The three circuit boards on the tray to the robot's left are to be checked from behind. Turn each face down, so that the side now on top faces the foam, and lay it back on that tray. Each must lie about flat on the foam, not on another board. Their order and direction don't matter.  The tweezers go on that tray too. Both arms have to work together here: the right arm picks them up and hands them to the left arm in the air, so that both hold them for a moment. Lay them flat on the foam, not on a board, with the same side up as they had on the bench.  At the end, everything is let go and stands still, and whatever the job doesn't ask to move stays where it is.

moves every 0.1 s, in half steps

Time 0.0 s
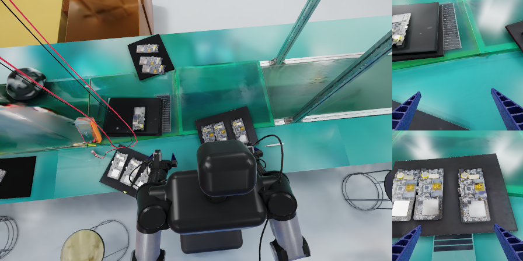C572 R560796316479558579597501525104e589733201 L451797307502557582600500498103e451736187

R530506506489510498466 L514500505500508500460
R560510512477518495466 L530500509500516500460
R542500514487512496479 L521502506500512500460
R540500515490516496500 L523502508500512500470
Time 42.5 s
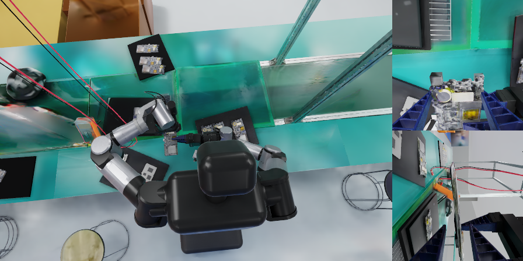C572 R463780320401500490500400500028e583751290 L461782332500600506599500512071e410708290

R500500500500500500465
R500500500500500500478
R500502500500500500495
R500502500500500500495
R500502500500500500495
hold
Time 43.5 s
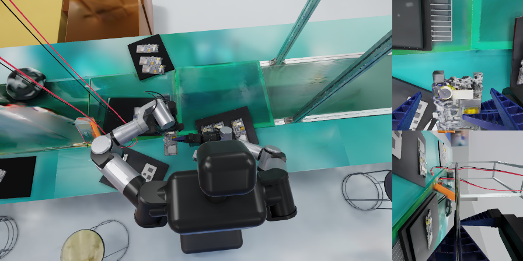C572 R463781320401500489500400500005e582751290 L460781332499600507599500512102e411707290

hold
hold
hold
R500498500534500504496
R500498500568500508496 L500504500
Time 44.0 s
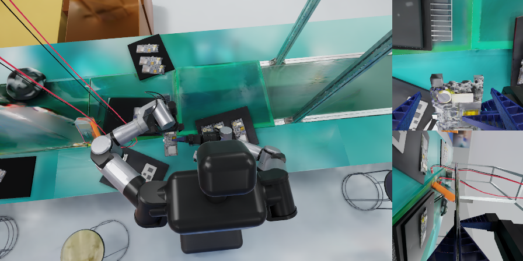C572 R463781320401500489502402481005e581752289 L460782332499600507599500512102e411708290

R502500504588500510496 L500504500
R503500506598502511496 L501504499
R502498507601502511496
R500500506602502513496
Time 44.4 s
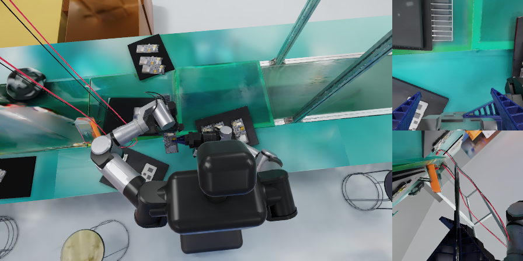C572 R463781320401501489509442419005e577754286 L460782332499600507599500513102e410708290

R500498506602500513496
R502500504601500511496 Le499488501
R502498507602502513496 Le499486501
R500496506602500513496
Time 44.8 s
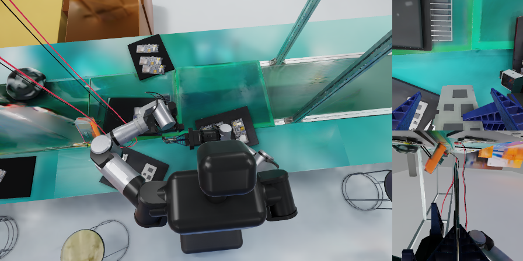C572 R463781319401500489511518402005e572755285 L460782332499600507599500512102e410706290

R500496506602500513496
R500494506602500513496
R499496504601500511496
R499494504602500513496
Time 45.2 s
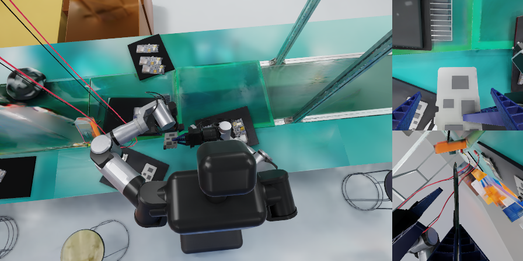C572 R463782320401501489507583444005e570755286 L460782332499600507599500512102e410706290

R499492501597500513496
R499494501590500512496
R500496503561500507496 L500500500500500500460
R500494503533502506496 L500500500500500500460
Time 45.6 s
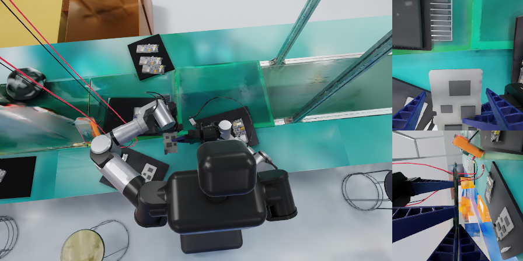C572 R463781320401500489500600496005e570755285 L460782332499600507599500512080e410706290

R501498501514502502496 L500500500500500500460
L497500500500500500460
L497500500500500500460
L499500501500500500460
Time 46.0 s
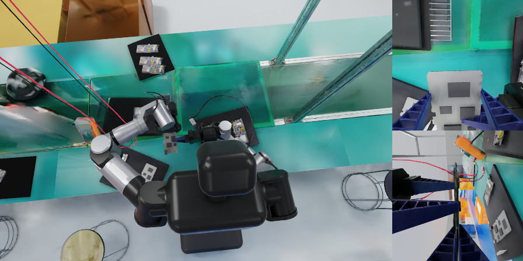C572 R463781320401500489500600500005e571756285 L461782332499600507599500512071e410706290

hold
R500500503500500500532
R501500501500500500532
R500500500500500500523 L470502497
R500500500500500500505 L440502494
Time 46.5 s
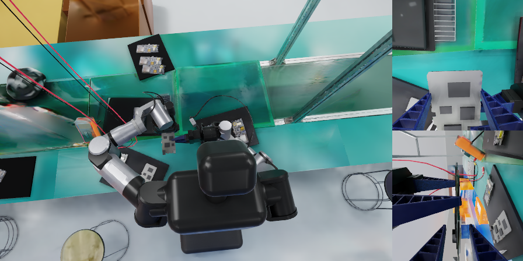C572 R463781320401500489500600500035e571756285 L456782332499600507599500512071e408705288

Re510494512 L449500494
Re512492514 L457504488500504497490
R500504497 L448508480500510497490
L440510477500510500490
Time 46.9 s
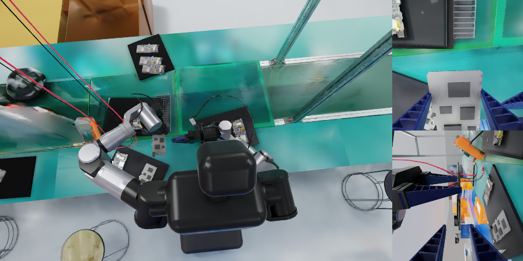C572 R463781320401500489500600500035e572755286 L444784329499600507600500508071e401702280

L449516470500512500490
L452524461500516500490
L454526458500516500490
Re509492514 L457528455499516499490
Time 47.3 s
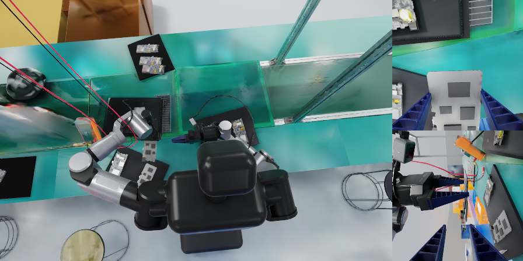C572 R463780320401499490499600500035e572755286 L433788321500600507600500496071e396699270

Re509492514 L457530452499518499490
R500504497 L458530451499516499490
L460530452500516500490
L457530452500518500490
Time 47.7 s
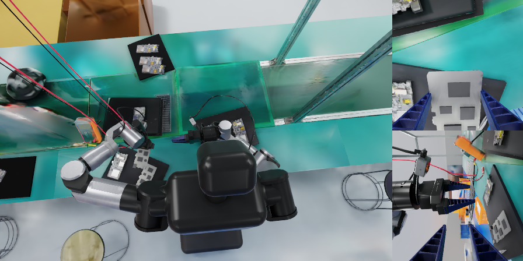C572 R463781320401500489500600500035e573754287 L424794312501600507599500483071e392694261

L458530451499516499490
L457530452499516499490e491488462
L458532451500516500490e493488464
Re506492511 L458530454500514500490
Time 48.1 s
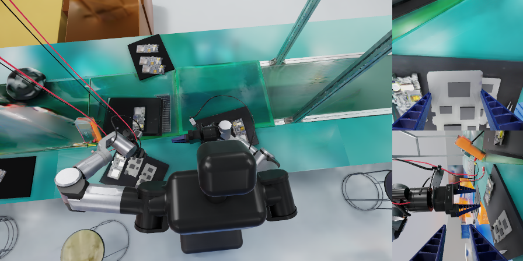C572 R463780320401499490499600500035e573754288 L414800303502600507596500471071e391691253

Re508492512 L461534456499514499490
R501504499 L460542458499512499490
L469538466500508500490
L479546475
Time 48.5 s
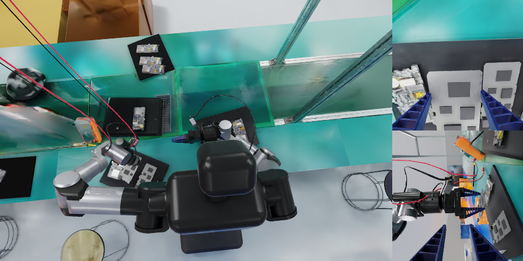C572 R463781320401500490500600500035e574753289 L407808295502600507593500463071e390691250

L487558482
L495558487
L498548496
L503534500
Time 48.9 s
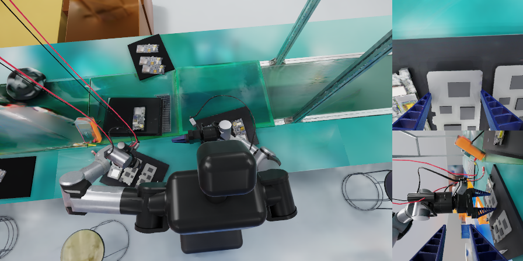C572 R463781320401500489500600500035e574753289 L406818294502600507593500463071e390698251

L501526499
L503514500500498500514
Re505492510 L503506500500500500510
Re506492511 L501474501506500497508
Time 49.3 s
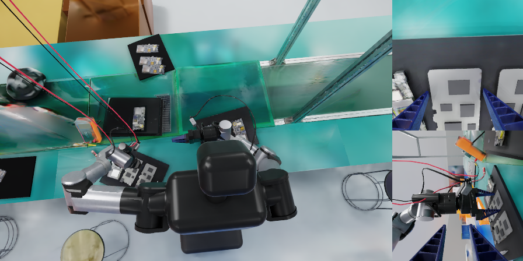C572 R463780320401499490499600500035e575752290 L405820293502600507593500464080e390698251

L501446501510498495500
L481442512521496492500
L467452521529494489500
L441474522531492490500
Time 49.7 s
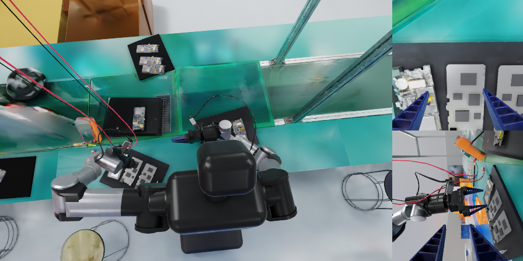C572 R463781320401500489500600500035e575752290 L400809297509597524594500466080e390686246

L443494521525494490500
L455502510514494497500
L475500507508496500500
L482502508510498495500
